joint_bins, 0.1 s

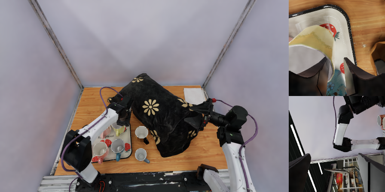R joints -17 54 47 5 -79 100, 232 -197 366, 47 88 0, -18 9 -98, 79. L joints -29 99 78 -52 -8 -18, 312 145 106, 31 -2 -95, -16 -99 -4, 26. Camera -66 33 891, 62 -3 -79, -4 -100 1

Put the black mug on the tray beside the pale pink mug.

128 128 128 128 128 128 241 128 128 129 127 128 128 83
